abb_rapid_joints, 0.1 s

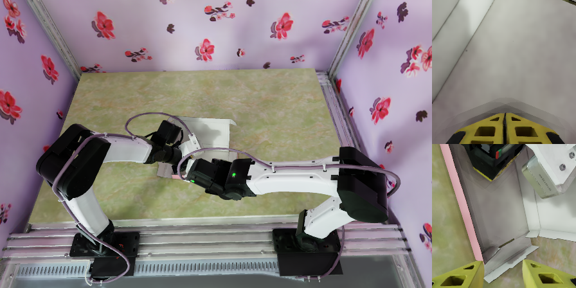R joints 71 83 51 -33 34 -13, 194 -33 114, 64 16 -75, 76 -28 59, 28. L joints -34 100 45 -3 19 31, 283 48 15, 22 -54 -81, -94 -35 -1, 0. Camera -181 -34 848, 54 0 -84, -2 -100 -1
T_ROB_R: MoveAbsJ [71.0,82.8,51.1,-32.7,34.3,-12.6], vmax, fine, tool0;
T_ROB_R: g_MoveTo 28.3;
T_ROB_L: MoveAbsJ [-33.9,100.5,45.3,-3.4,19.4,30.7], vmax, fine, tool0;
T_ROB_L: g_MoveTo 0.0;

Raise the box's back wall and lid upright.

T_ROB_R: MoveAbsJ [66.5,76.2,41.4,-19.2,38.0,3.6], vmax, fine, tool0;
T_ROB_R: g_MoveTo 28.7;
T_ROB_L: MoveAbsJ [-33.7,101.1,45.1,-4.8,19.1,31.2], vmax, fine, tool0;
